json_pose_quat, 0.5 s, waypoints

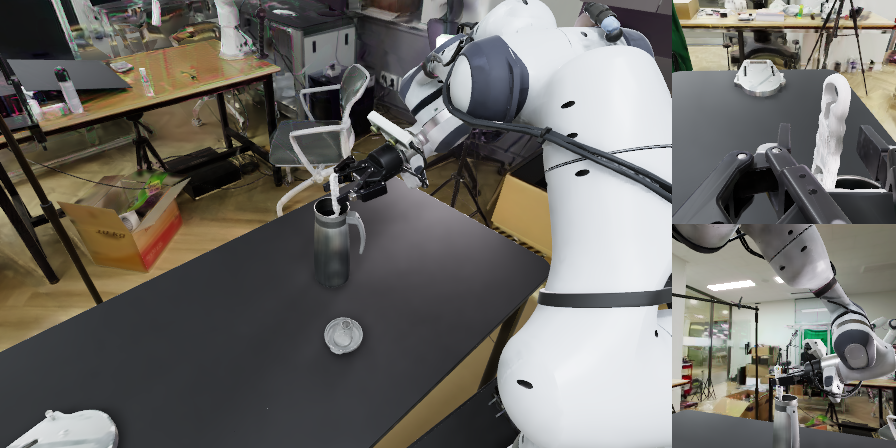R 601 -72 295, 4 97 -25, 100 -4 3, 53. Camera -10 342 803, 64 -44 -63, -56 -83 0
{"arm": {"position": [0.601, -0.072, 0.295], "rotation": [0.419, -0.562, -0.554, -0.449], "gripper": 0.053}}

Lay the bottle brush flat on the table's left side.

{"arm": {"position": [0.602, -0.073, 0.294], "rotation": [0.420, -0.562, -0.554, -0.449], "gripper": 0.049}}
